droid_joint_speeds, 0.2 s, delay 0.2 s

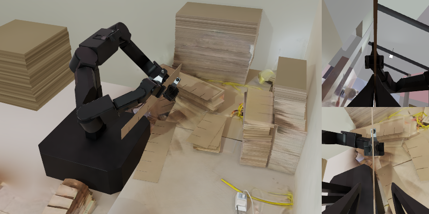R joints -57 52 48 -101 -108 26 69, 400 -143 382, -1 84 -54, 91 -22 -36, 48. L joints 31 -22 -53 72 62 -64 38, 399 22 303, 16 -61 77, -92 20 34, 1. Camera 908 -1529 1274, -28 78 -56, 94 34 0

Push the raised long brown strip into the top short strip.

[0.00, -0.01, 0.00, 0.02, 0.01, 0.01, 0.00, 0.51, 0.00, 0.00, 0.00, 0.00, 0.00, 0.00, 0.00, 1.00]
